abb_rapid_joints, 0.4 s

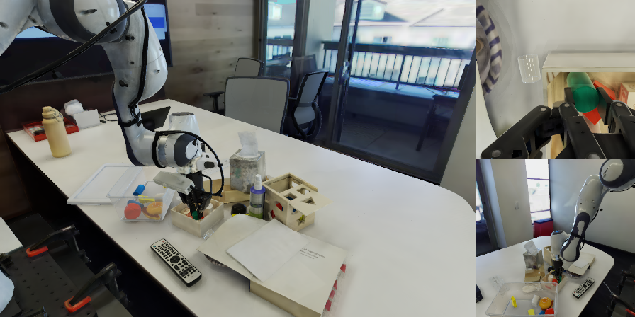R joints -6 49 6 -115 -28 163 18, 568 24 62, 1 -6 -100, -9 99 -6, 29. Camera 41 -599 649, 69 58 -43, 64 -77 -1
MoveAbsJ [-5.8,48.5,6.2,-114.8,-27.6,162.7,18.4], vmax, fine, tool0;
g_MoveTo 28.8;

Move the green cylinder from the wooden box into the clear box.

MoveAbsJ [-5.9,48.1,6.2,-115.3,-27.6,162.8,18.5], vmax, fine, tool0;
g_MoveTo 0.0;
